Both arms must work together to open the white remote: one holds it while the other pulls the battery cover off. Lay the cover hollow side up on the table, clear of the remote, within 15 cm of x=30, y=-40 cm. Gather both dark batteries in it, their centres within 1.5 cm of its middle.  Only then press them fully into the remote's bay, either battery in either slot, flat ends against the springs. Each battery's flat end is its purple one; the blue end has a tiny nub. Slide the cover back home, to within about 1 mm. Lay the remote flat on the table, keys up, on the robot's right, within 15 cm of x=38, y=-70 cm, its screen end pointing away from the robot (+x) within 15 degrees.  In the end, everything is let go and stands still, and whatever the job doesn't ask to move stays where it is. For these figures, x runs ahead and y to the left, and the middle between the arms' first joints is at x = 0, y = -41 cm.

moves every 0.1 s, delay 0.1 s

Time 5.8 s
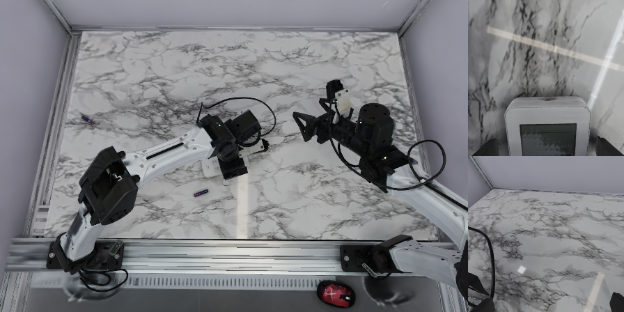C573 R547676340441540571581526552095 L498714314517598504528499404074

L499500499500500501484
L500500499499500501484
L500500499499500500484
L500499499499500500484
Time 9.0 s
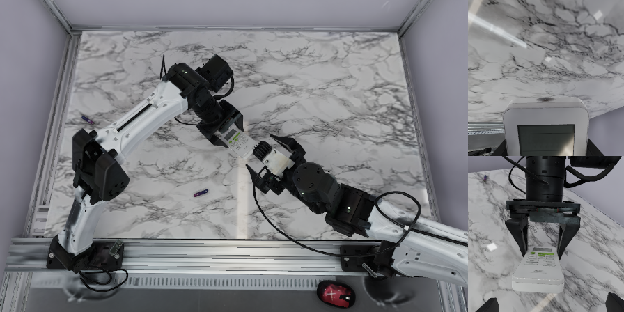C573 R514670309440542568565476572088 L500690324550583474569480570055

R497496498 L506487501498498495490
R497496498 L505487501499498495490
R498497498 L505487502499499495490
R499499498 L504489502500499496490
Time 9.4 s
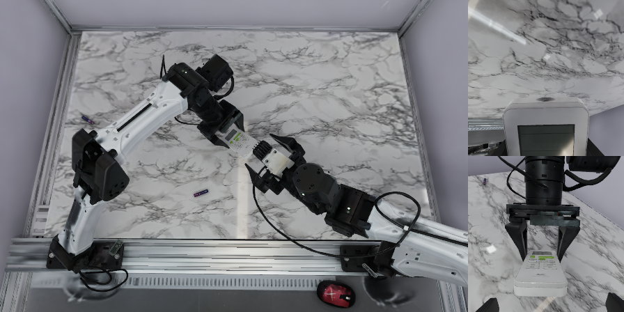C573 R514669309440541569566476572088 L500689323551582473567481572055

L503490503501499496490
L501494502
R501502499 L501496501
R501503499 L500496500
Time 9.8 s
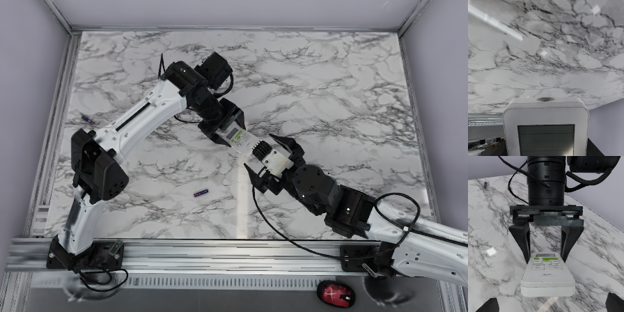C573 R513668308439539569566477571088 L501687324554580473566480573055

R501503499 L499497499
R501503499 L498497498
R501503500 L498498498
R501503499 L498498498
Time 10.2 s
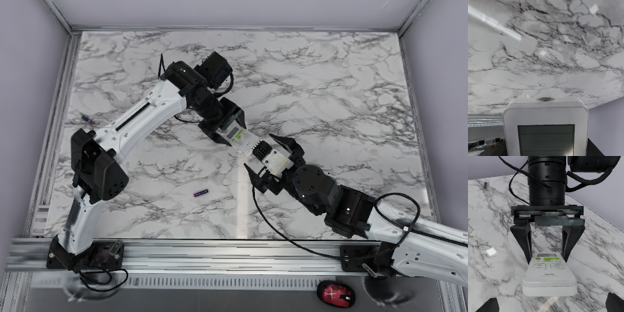C573 R513668308439539569566477571088 L501687324554580474566479572055

R501503499 L499497499
R501503500 L500498500
R501503499
R501503499
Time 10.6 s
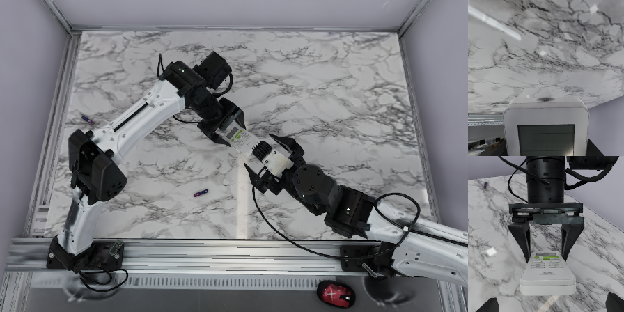C573 R513668308439539569566477571088 L501687324555580474566479572055

R501503499
R501502500
hold
hold
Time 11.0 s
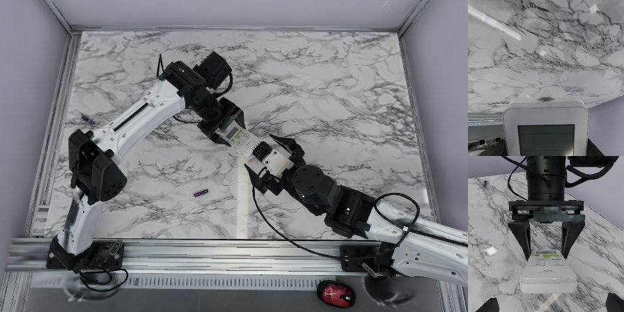C573 R513669308440540569566477571088 L501687324555580474566479572055

hold
R497501502500500501500
R494501504500499503500
R490508508500499504500
R488513511500499505500
R490513510499499504500
R492510510499500504492
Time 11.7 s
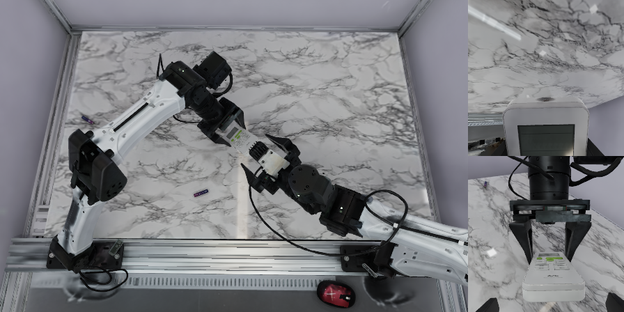C573 R511672309439539569566477572088 L501687324555580474566479572055

R494504510500500504492
R495503511500500504494
R497505510
R498506509499500502492
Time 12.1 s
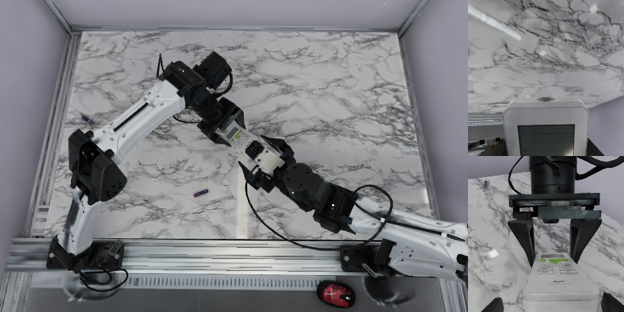C573 R509675311438538569566479572080 L501687324555580474566479572055

R498506508499500501492
R497507508499500500495
R498506508
R499504508
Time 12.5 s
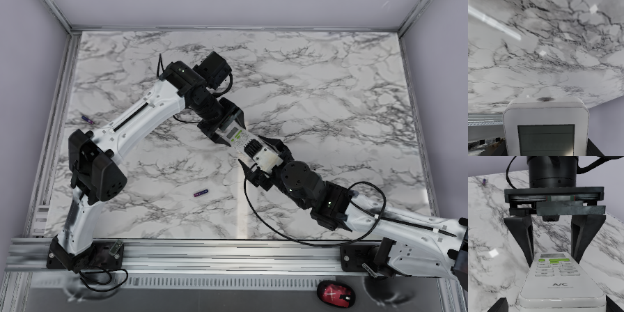C573 R509677312438539568566479572073 L501687324555580474566479572055

R499500507
R499498506
R499498505
R500499505
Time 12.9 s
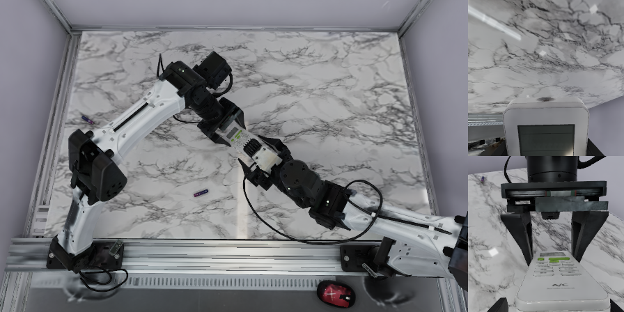C573 R509678313439539568566479572073 L501687324555580474566479572055

R500499505
R500499504
R499499502
R498498501
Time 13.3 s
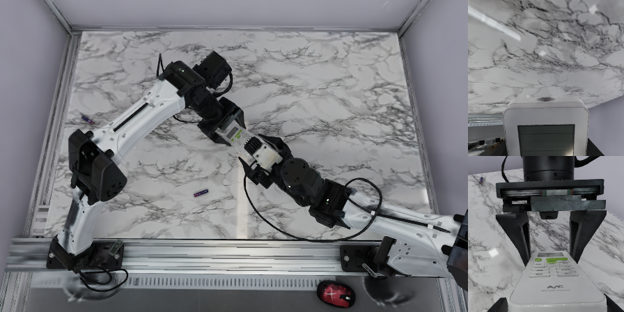C573 R509678314439539568567480572073 L501686324555580474566478572055

R499498501
R499498501
R499497501
R499498500
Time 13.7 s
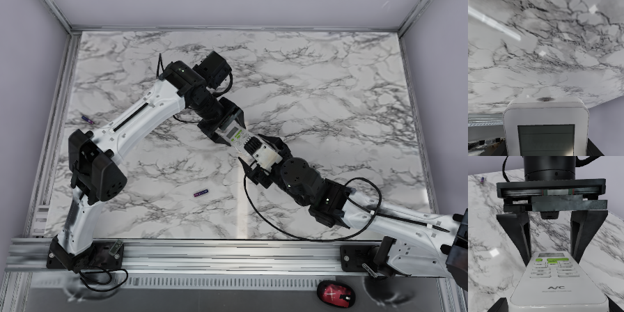C573 R509678314438539568566480572073 L501686324555580474566478572055

R499498500
R499498500
R499498500
R499498500
R499497500
R499496501
R499496501
R499495502501500501500
R500496502
R500497502
R500497501
R500497501
R500497501
R500497501
R500498501
R500498501
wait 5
R500499500500500500495
R500499500500500500495
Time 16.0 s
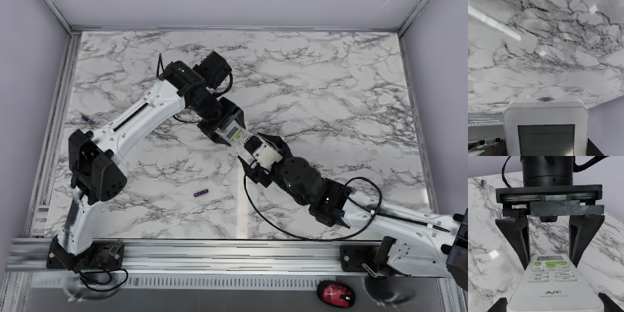C573 R508677314438538568567480572072 L501686324555580474566478572055

R500499500500500500491
R500500500500500500491
R501501500500500500491
R501501500500500500491
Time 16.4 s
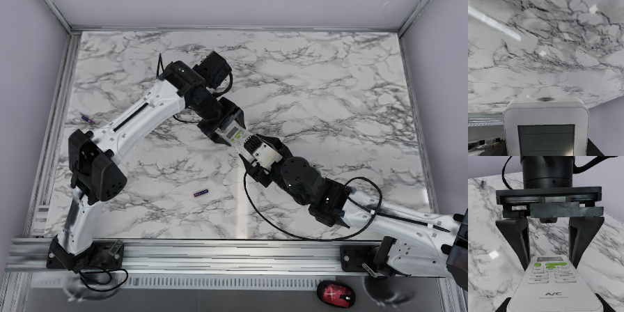C573 R508677315438538568567480572061 L501686324555580474566478572055

R501501500500500500491
R500501499500500500491
R500501499500500500491
R500501499500500500495
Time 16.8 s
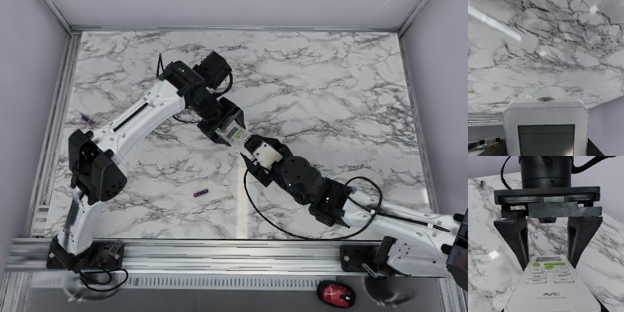C573 R508677315438538569567480572054 L501686324555580474566479572055

R500501499500500500495
R501500498499500500495
R502500497499500499506
R504497495
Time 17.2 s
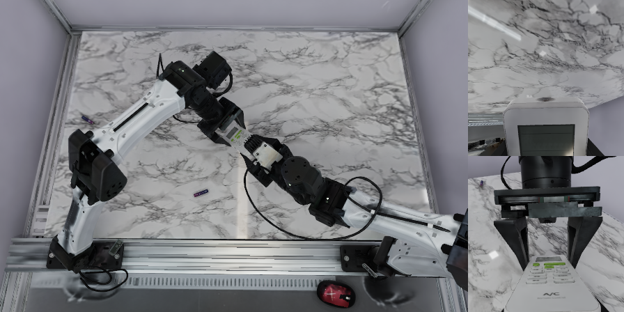C573 R508677315438538569567480572054 L501686324555580474566479572055

R505495493
R507493491
R509491491
R511491489
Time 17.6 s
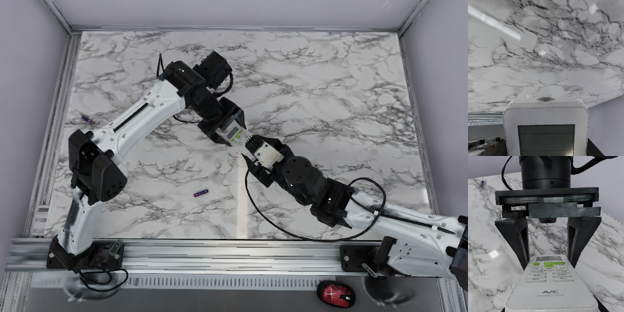C573 R509676314438538568567480572054 L501686324555579474566478572055

R511491488 L499501500
R513491486 L498502500
R514492485499502499500 L498502500
R513494486 L498502500
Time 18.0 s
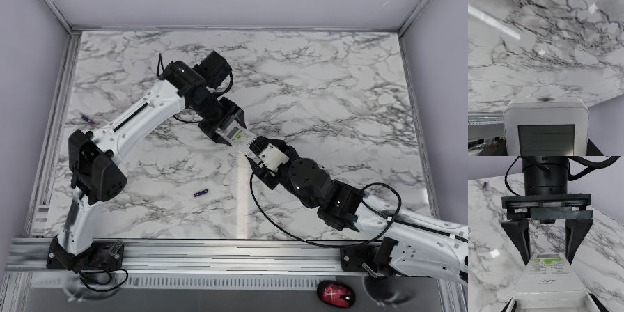C573 R512672312438539568566480572054 L501686324555579474565478573055

R512497487 L498502500
R512503489498502498500 L499501500
R512510489497502497500 L499501499
R513513489497502496500
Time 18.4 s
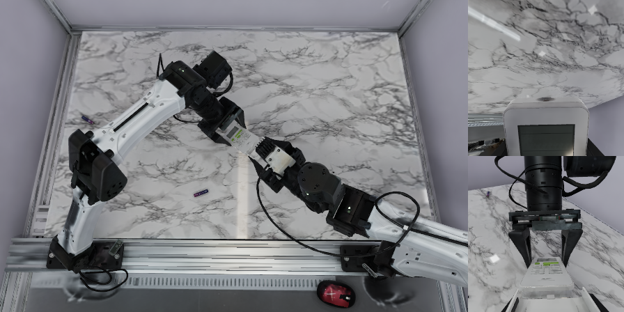C573 R513666309436535569567480572054 L501686324555580475565478572055

R512515489496502496500
R510514489497502496500
R509512489497501497500
R508514491497501496500
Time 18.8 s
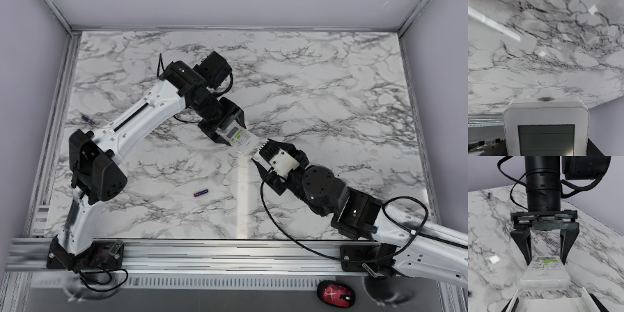C573 R515665307436534569567480572054 L501687324555580475566478572055

R508515493496502496500
R507516494496502496500
R506517494496502496500
R506516495497502496500
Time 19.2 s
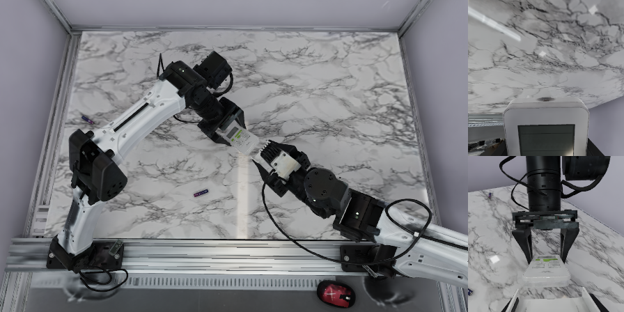C573 R515665307436534569567480572054 L501687324555580474566478572055

R506515495497502496500
R505514496497501497500
R504509497498501498500
R503504499
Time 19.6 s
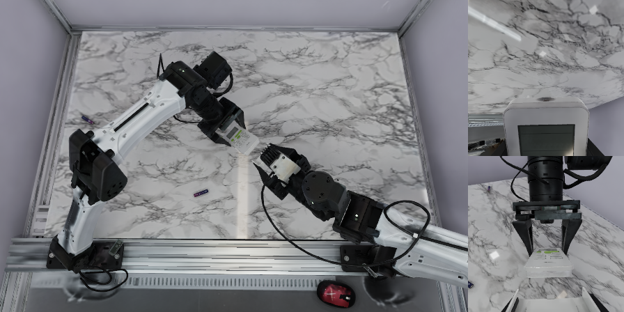C573 R516668305438537569567480572054 L501687324554580474566479572055

hold
hold
hold
hold
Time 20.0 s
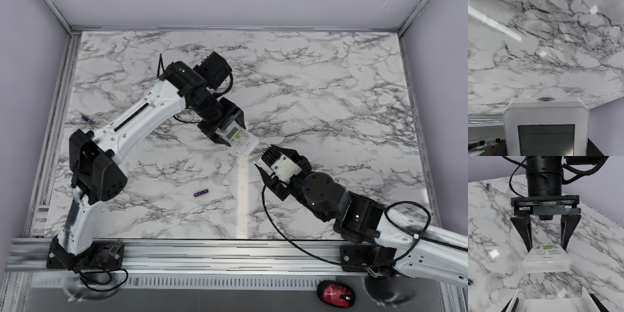C573 R517669305439538569567480571054 L501687324554580474566479572055

hold
R504512502492507498500 L495496500501501499505
R509525504485515497500 L491493501503502498500
R511537505476527496500 L477491501503503497500
R510541507471537495500 L466485502505503496500
R507536509474546497500 L456478503506502495500
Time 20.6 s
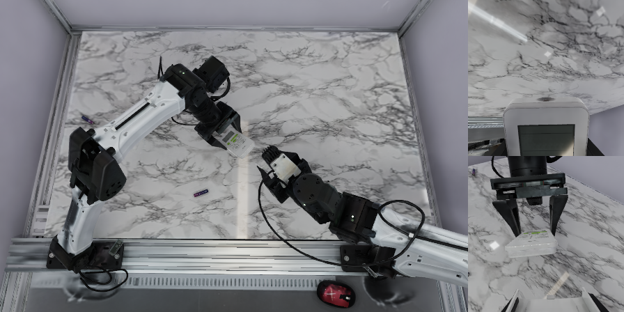C573 R519676305449550570576487564054 L497691323551581471567483572055

R508534509478553497500 L452475505507502494500
R510534510487557497500 L452478504507503494500
R512534511495559496500 L452484502506503495500
R510533512507557497500 L451489499504503496500
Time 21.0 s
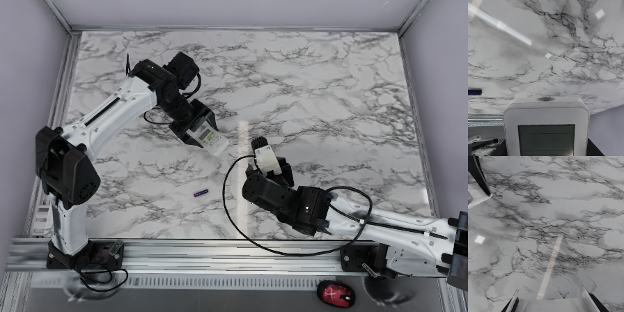C573 R515687306483567572596495527054 L480688324552581473567482572055

R508530512517554497500 L451490498503504496500
R502528512524544499500 L451488498504504496500
R496524511528535500500 L450487497503504497500
R497519509523522500500 L450488495502503497500
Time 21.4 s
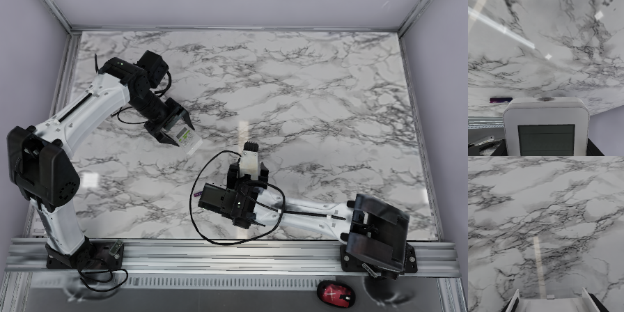C573 R511701309519560577598495480054 L464689325553581473567480572055

R496513508517513500500 L452489495502502498500
R500509506511506499500 L460490495
R500508506507502498500 L469491496501501499500
R501510504505501496500 L483491497
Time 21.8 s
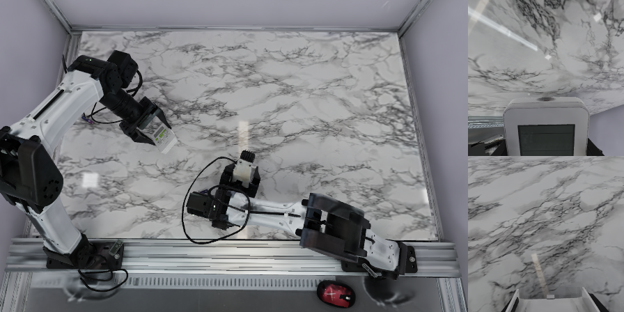C573 R509708310529551581594501466054 L449688325554580474566479573055

R501513504504500495500 L491492496501501500500
R503514503503500494500 L496492495
R503512503503499494500 L498492496
R504507503503499494500 L498492496
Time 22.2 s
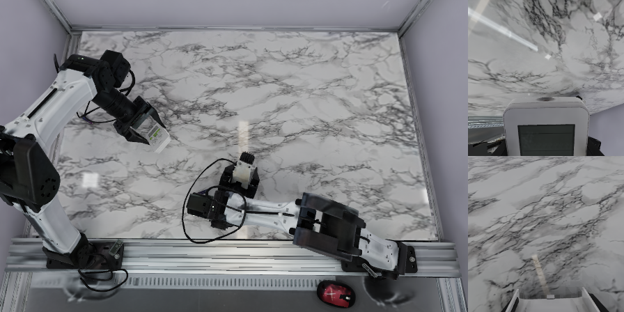C573 R508712310529550581594502465054 L447688325555580474566478572055

R505505502503499494500 L498492496
R507505502502499493500 L498492497
R508505502502499492500 L498495498
R508504502502499492500 L498499499
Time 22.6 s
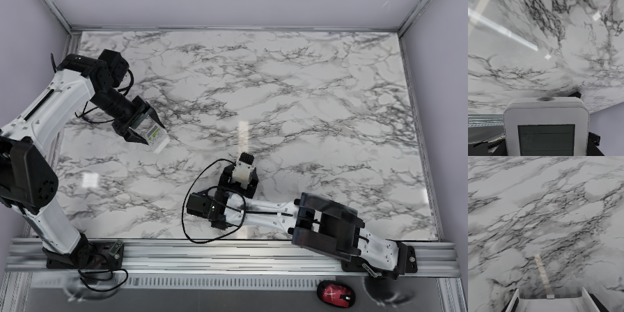C573 R507713310528550582594504465054 L447686325555580475566477572055

R508503502502500492500
R508503502502500491518 L499502501
R508503501502500492518 L499502501
R506501501501500493514 L499502501
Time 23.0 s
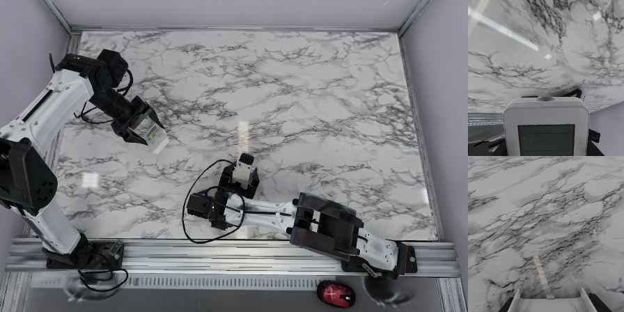C573 R508714311530548582594502465064 L446685324555580475566478572055

R502497501501500497500 L500502501
R500498500 L500502501
R498498500
R499496498
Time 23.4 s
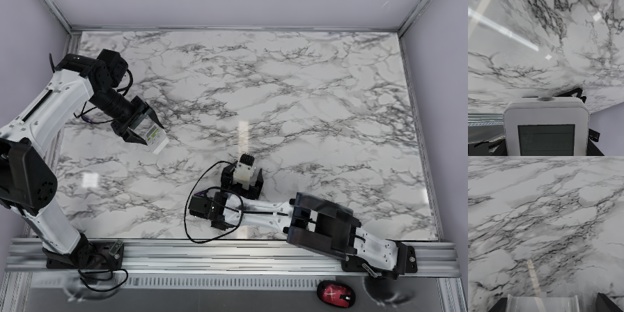C573 R510714311532546583594497465071 L446686324554580475566478572055

R500494496499501500500
R500489492
R498484488
R496481484
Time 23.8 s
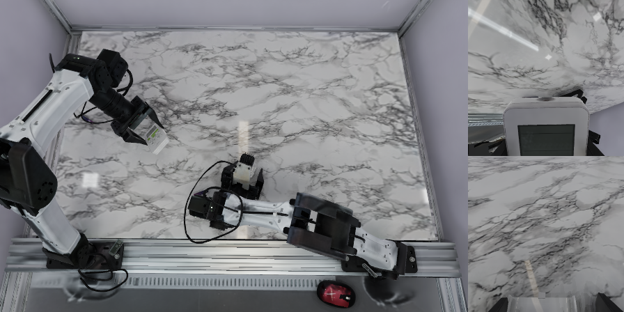C573 R510713310533546583594496465071 L446686324554580475566478572055

R495478481
R494477482
R494477483
R495482487499501503500
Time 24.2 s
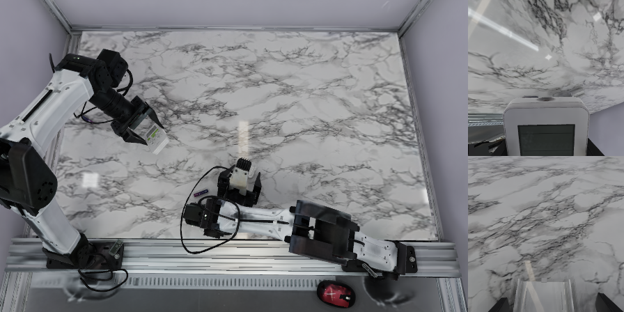C573 R508707306532545583594496466071 L446686324554580475566478572055

R495487490499501503500
R498494493498501503500
R499496496498501503500
R500499497498501502500
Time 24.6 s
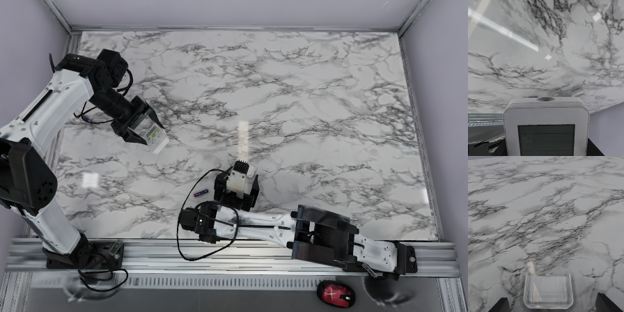C573 R506704303532544584594497466071 L446686324554580475566478572055

R500499497
R500499497
R500499497498501502500
R499499497498501502500
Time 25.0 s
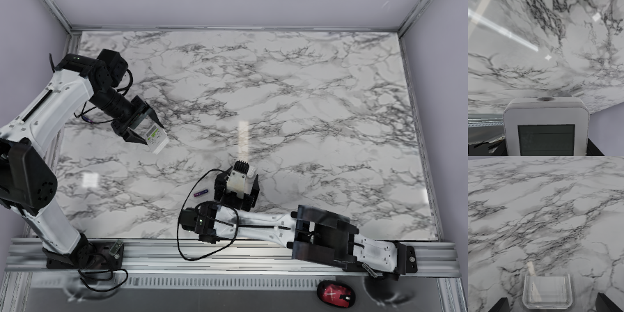C573 R506704303532544584594497466071 L446686324554580475566477571055

R499499497
R499499497
R500499498
hold
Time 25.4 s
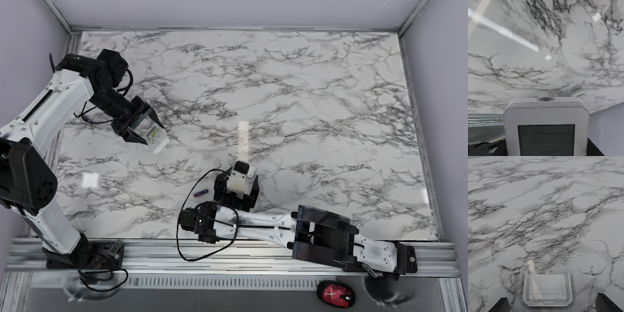C573 R506704303532545583594497465071 L446686324554580475566478572055

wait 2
R500498500
R500498501
R501497499497498497500
R502497497493497493500
R500496494483492484500
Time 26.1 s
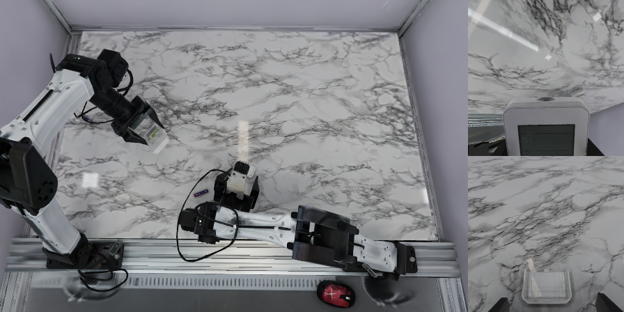C573 R506704302532547582594497465071 L446686324554580475566478572055

R497495491473487477500
R489493488463479472495
R485494487455474470495
R483495487453467471490
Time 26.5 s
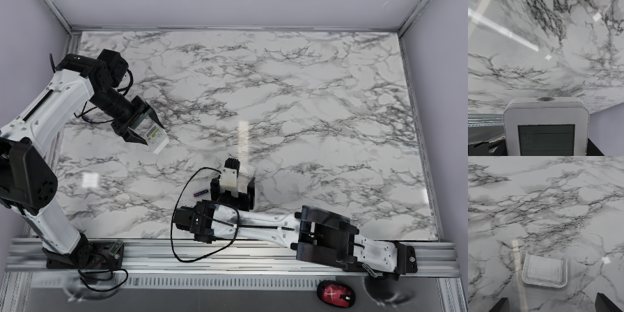C573 R503703299532559574594474480069 L446686324554580475566478572055

R483497489452463473490
R485504491455458476490
R483506491456454480490
R480510490459450485490
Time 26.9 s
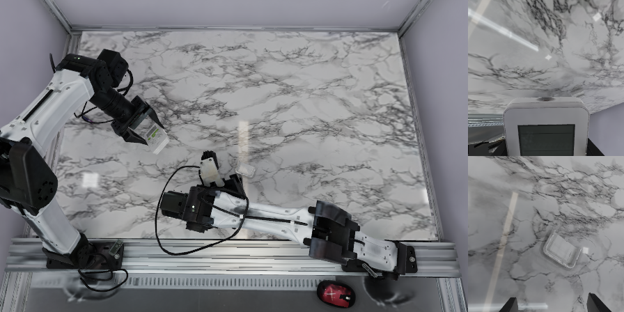C573 R496698296525580554587457524055 L446686324554580475566478572055

R476510490461447490491
R474512491466444495490
R472513492469442500492
R470515492473440505493
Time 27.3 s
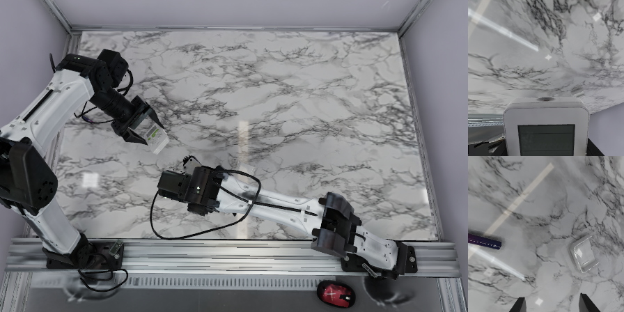C573 R491697294513594532561467573042 L446686324554580475566478572055

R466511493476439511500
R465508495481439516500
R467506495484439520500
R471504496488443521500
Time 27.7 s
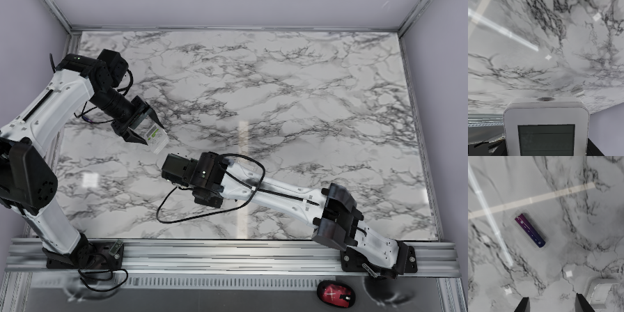C573 R485701292498599510515490598037 L446686324554580475566478572055

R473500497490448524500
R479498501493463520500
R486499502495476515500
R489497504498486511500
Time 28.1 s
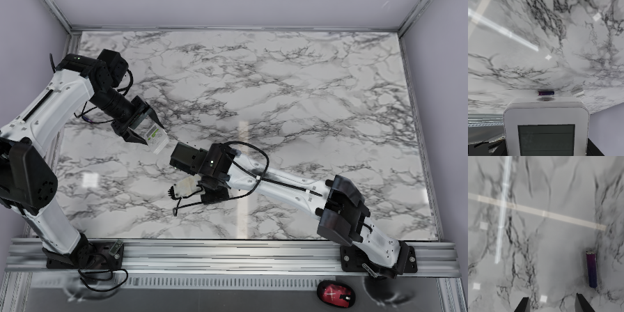C573 R482704291485599494474502597037 L446686324554580475566478572055

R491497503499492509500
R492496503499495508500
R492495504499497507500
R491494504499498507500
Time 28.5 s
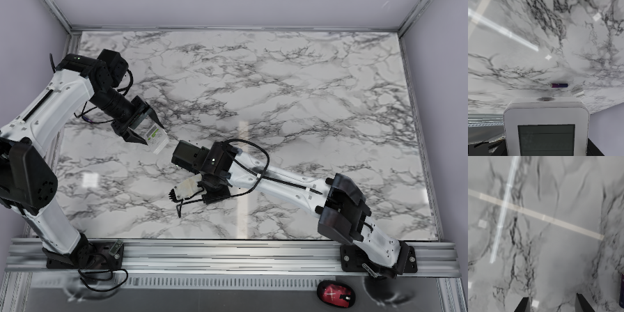C573 R481704291483598492467502594037 L446686324554580475566478572055

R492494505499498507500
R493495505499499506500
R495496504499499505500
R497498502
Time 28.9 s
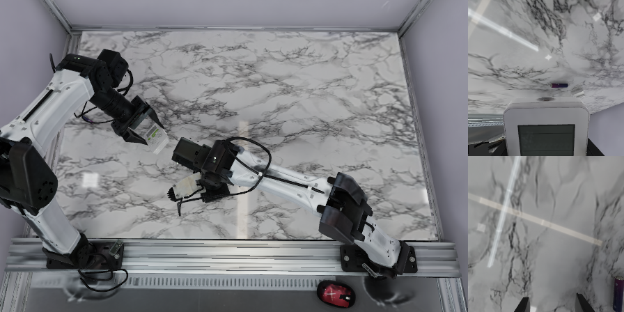C573 R480703292479597491466501594037 L446686324554580475566478572055

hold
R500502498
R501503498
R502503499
